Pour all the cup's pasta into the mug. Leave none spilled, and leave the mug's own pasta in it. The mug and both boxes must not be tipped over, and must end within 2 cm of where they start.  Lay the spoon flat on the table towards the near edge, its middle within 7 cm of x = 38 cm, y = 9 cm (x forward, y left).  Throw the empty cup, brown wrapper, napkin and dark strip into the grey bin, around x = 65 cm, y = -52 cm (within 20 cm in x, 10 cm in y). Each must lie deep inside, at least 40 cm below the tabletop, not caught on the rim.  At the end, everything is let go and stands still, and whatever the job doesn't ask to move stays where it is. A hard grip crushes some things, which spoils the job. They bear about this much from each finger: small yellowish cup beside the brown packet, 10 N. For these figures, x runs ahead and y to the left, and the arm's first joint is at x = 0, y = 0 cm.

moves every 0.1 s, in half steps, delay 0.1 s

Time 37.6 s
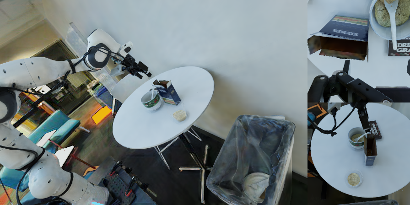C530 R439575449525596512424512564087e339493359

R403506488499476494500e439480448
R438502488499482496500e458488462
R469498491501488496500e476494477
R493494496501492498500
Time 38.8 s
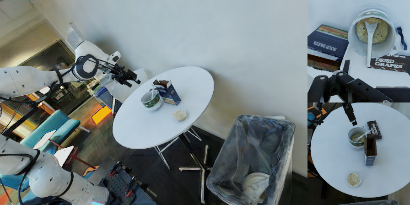C530 R426576447526596514418514556087e330490351

R501498506
R499500504
R499502504
R499502502
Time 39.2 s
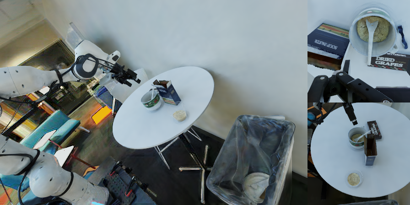C530 R426575447526595514418514556087e330490351

R499504502
R499504502
R499504502
hold
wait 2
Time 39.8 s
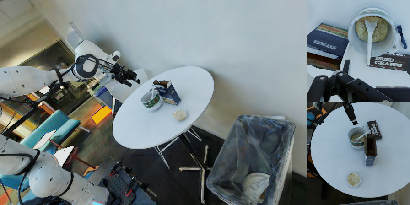C530 R426576448526596514418514556087e330490352

hold
hold
hold
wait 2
R504518501500500502460
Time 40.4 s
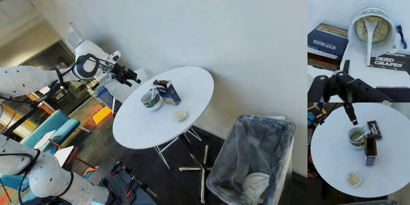C530 R426576448526596514418514556087e330490352

R510536506502500501460
R518564508505498503460
R528584514509498502460
R527582512509498502465
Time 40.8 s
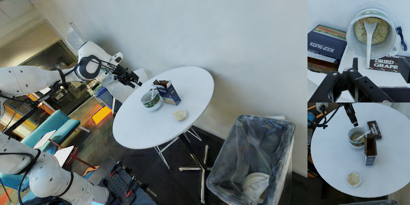C530 R428582449523596515417511555055e333491354

R527586510509498502475
R525584511510498500484
R520566508510498500494
R520562506508500498500
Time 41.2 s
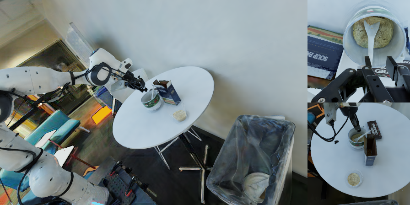C530 R431594451521596519417507555029e338493359

R517554504
R515540503
R513536501
R511532502
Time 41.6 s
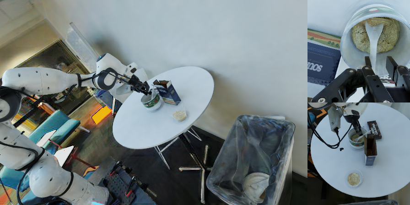C530 R433601452520596519417507555029e341494363

R511528502
R510526500
R510520500
R510518500
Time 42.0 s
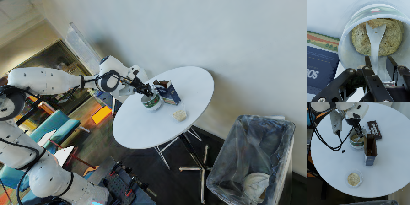C530 R433605453520596519417507555029e343495365

R510518500
R510518500
R510518500
R510512500
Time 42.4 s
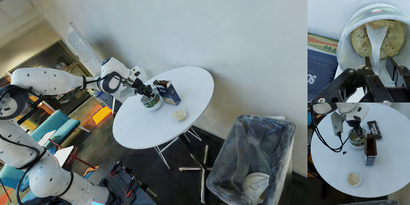C530 R434608453520596519417507555029e344496366

R508508500
R508502498
R508500498
R508500498
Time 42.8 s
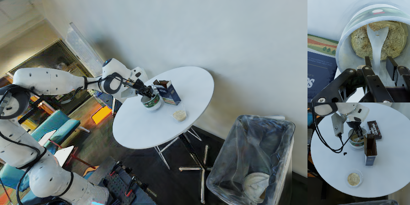C530 R434609453520596519417507555029e345497366

R508500498
R505500497
hold
R496502499
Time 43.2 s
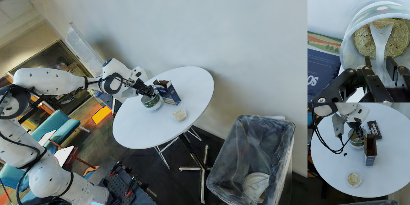C530 R436608453522595520417507555029e345497366

R492502500
R494500499
R496498499
hold
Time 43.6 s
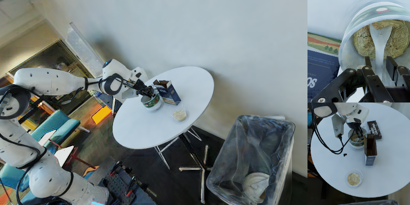C530 R435609453522595521417507555029e345497366

R498496499
R498496499
R498496499
R498496499500500500470
R498496499500500500470
R498498499500500500473
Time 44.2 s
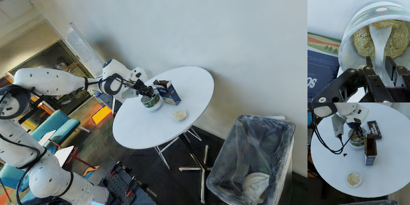C530 R435609453522595521417507555016e345497366

R498498499500500500483
R498500499500500500489
R500500498500500500489
R500502498500500500489
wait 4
R500484500
R502466501
R503444503
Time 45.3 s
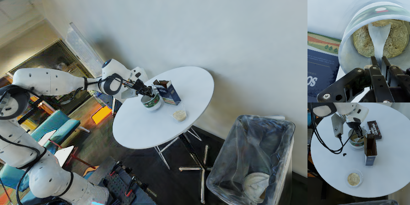C530 R435607453522595522417507555011e344496365

R503426503
R502398501
R502378501
R502376500
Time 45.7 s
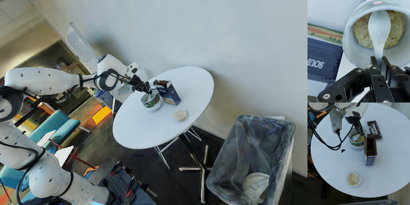C530 R435596453522595522417507555011e341494362

R501382498
R501422498
R504458499
R507486503
